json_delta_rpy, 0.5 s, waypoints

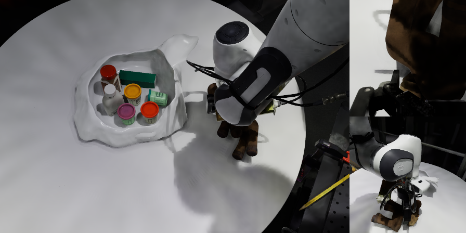R 461 -100 25, -13 -8 -99, 81 56 -15, 84. Camera 349 443 929, 25 -43 -87, -87 -49 0

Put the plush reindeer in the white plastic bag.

{"arm": {"position": {"x": -2.3, "y": 0.5, "z": -10.2}, "rotation": {"roll": 0.8, "pitch": -2.0, "yaw": 0.0}, "grip": 0.52}}
